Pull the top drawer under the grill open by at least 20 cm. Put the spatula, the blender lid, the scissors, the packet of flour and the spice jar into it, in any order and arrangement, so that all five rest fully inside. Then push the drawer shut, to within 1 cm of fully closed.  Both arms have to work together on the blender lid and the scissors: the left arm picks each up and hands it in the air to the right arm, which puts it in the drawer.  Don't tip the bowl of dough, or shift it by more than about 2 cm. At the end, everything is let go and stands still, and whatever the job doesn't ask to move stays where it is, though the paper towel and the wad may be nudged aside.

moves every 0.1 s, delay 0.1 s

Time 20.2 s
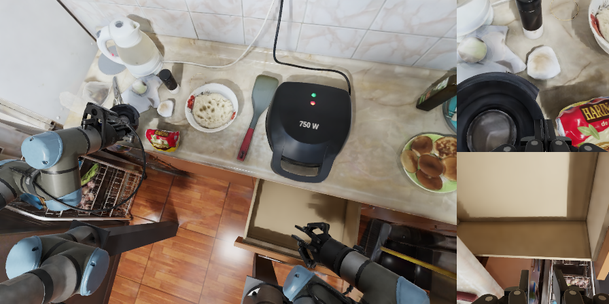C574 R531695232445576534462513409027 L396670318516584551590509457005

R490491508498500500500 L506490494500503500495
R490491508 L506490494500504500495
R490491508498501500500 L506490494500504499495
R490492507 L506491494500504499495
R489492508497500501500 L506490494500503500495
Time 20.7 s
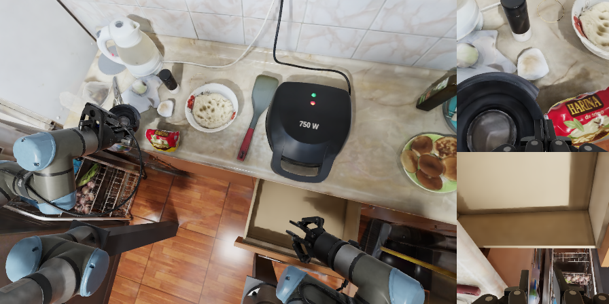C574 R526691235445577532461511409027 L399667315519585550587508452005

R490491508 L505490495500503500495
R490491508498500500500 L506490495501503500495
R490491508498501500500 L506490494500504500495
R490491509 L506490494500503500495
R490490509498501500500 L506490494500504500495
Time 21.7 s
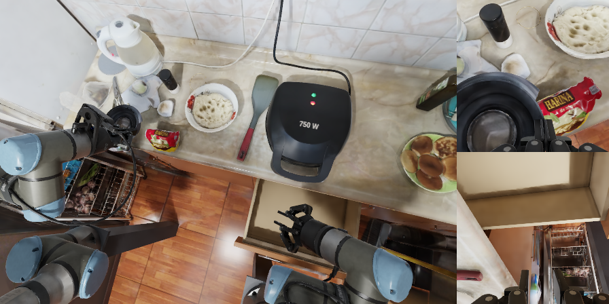C574 R517682243444578528460505408027 L403659309524585547581508443005

R490491508 L508487492500505500495
R490490508498500500500 L508487492500505500495
R490491509498500501500 L508487492500505500495
R490491509 L508487491500505500495
R490491508498501500500 L508487492501505500495
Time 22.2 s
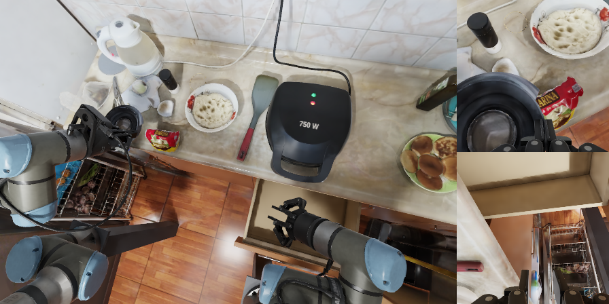C574 R512678247444578527459502409027 L407654305528585544577508437005

R492492507 L507489493500504500495
R494494506498500500500 L505491494500503500495
R497498503 L503494497
R498499501 L502497499
hold
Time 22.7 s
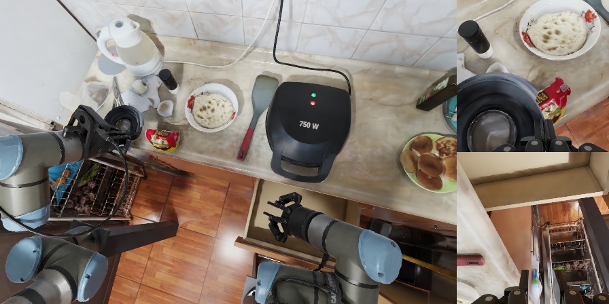C574 R509675249444579525459500409027 L409651302530585543574508433005

hold
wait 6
L508501498500503500495
L529506492499513500495
L560514480498526501495
L589523465497538502495
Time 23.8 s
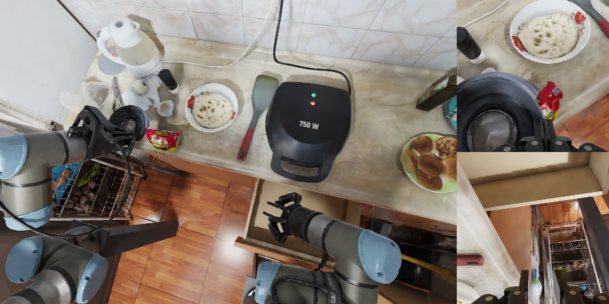C574 R509675249444579525459500409027 L416652301534586539567508426005

L608531446496547502495
L617539425496553501495
L617546404496555500495
L573532433498535500495
L563534426498534499495
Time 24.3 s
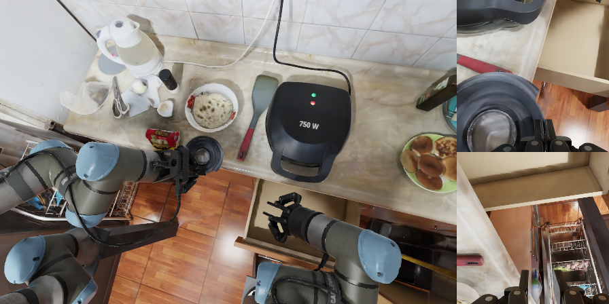C574 R509675249444579525459500409027 L464667271548588502498503400005

L559537415497536498495
L569549387496544498495
L546540407497534498495
L526527438499521499495
L510512472499510499495
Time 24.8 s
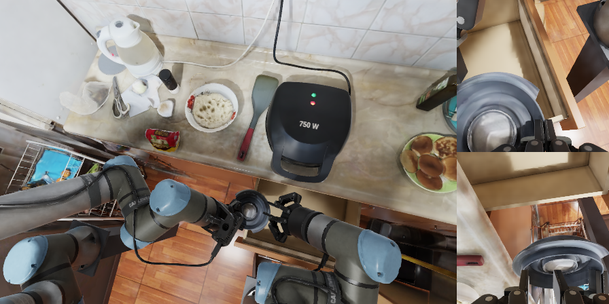C574 R509675249444579525459500409027 L490684232544586473446500416005

L502503494
hold
hold
hold
L500498500
L501496499501500501495
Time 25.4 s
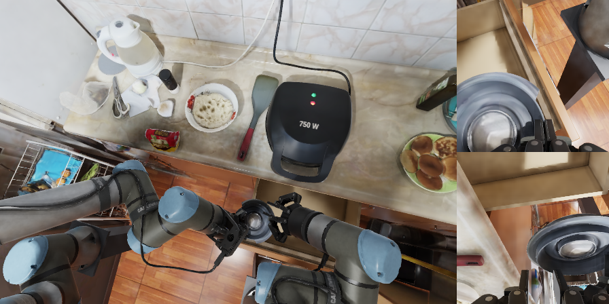C574 R509675249444579525459500409027 L491686228543585470442500419005

L504491498
L506488497501500501495
L506486497501500501495
L506486496
L506487496501500501495
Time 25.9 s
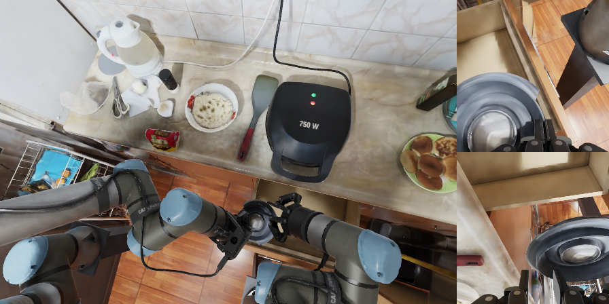C574 R509675249444579525459500409027 L493682227541586471442500419005

L506488496
L506489497
L506489497
L507490497
L506490497
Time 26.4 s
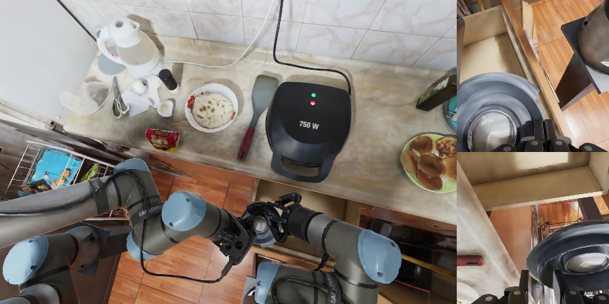C574 R509675249444579525459500409027 L496678226540587471442500419005

L505492497
L504493498
L502495498
L501497499
hold
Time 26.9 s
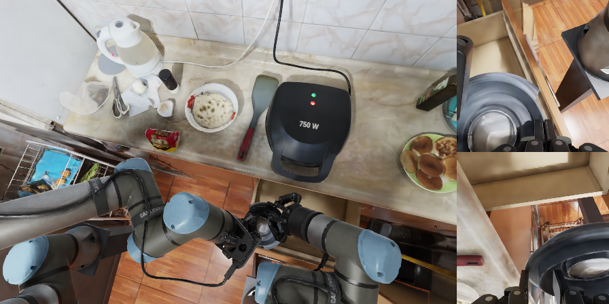C574 R509675249444579525459500409027 L498675225540587471442500419005

hold
hold
R501500500500500500473
R501500500500500500473
R500500500500500500474
R500499501500500500490
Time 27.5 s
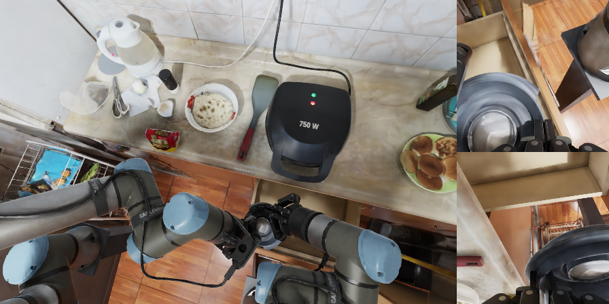C574 R509675249444579525459500409008 L498675225540587471442500419005

R500499501500500500494
R500500500500500500494
R500500500500500500494
hold
L500500500500500500521
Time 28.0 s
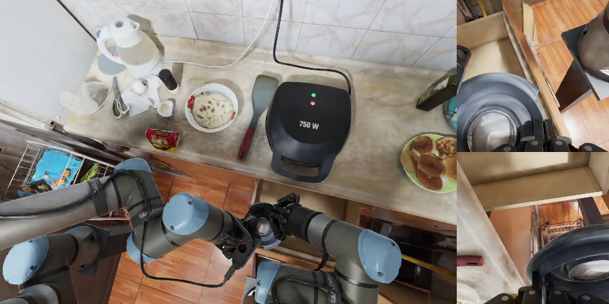C574 R509675249444579525459500409006 L498675225540587471442500419005

L500500500500500500521
L500500500500500500521
L500500500500500500510
L499499501
L499498501
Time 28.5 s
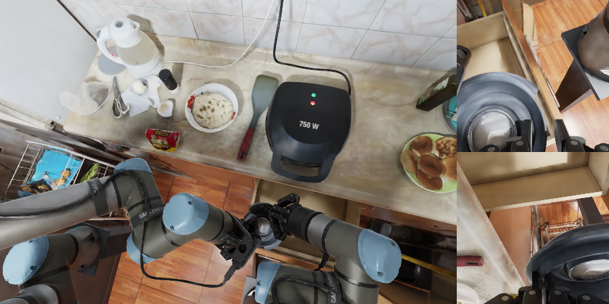C574 R509675249444579525459500409006 L498675225540587471442500419026

L497494502
L496491504
L494487505
L494487505
L494487505500500500530
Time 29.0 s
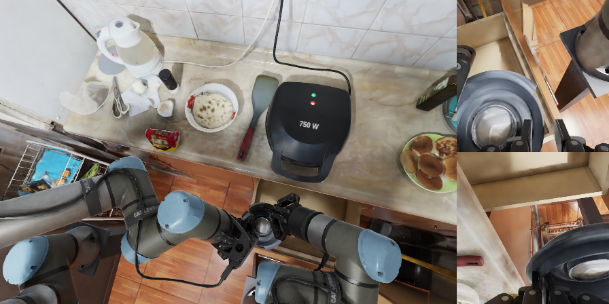C574 R509675249444579525459500409006 L496671226540587471442500419026

L493488505500500500530
L493488505500500500529
L493488505500499500516
L494491503
L495493503
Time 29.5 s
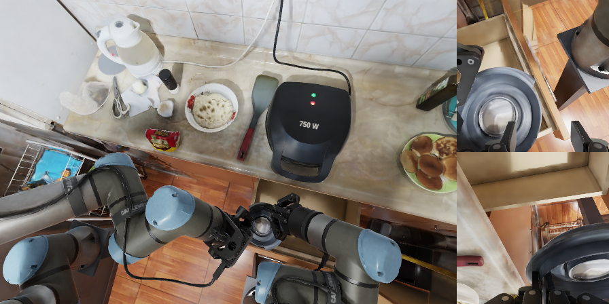C574 R509675249444579525459500409006 L493666228540587471442500419056

L497497502
L498499502
hold
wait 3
L498501506500498500500
L493503523500491501500
